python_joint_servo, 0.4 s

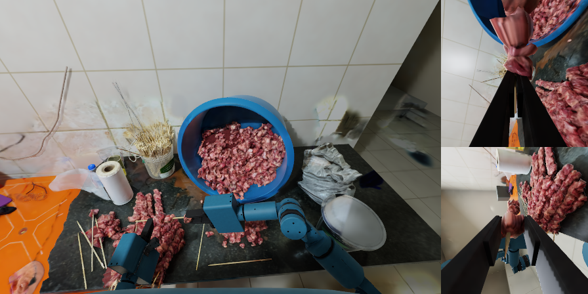R joints 121 -96 43 96 53 -56 -119, 386 86 245, 11 94 -33, -3 -33 -94, 25. L joints -70 -71 159 -110 103 66 -24, 393 227 199, 100 -8 0, -3 -33 -94, 2. Torso joints 317. Base. Camera 60 0 798, 77 -1 -63, 0 -100 1
right.servo_j([2.109, -1.671, 0.745, 1.680, 0.929, -0.973, -2.077])
right.gripper.move(0.025)
left.servo_j([-1.229, -1.245, 2.780, -1.921, 1.806, 1.157, -0.418])
left.gripper.move(0.002)
torso.move(0.317)
base.move(0.000, 0.000, 0.000)

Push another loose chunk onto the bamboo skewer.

right.servo_j([2.105, -1.620, 0.773, 1.755, 0.961, -1.011, -2.062])
left.gripper.move(0.000)
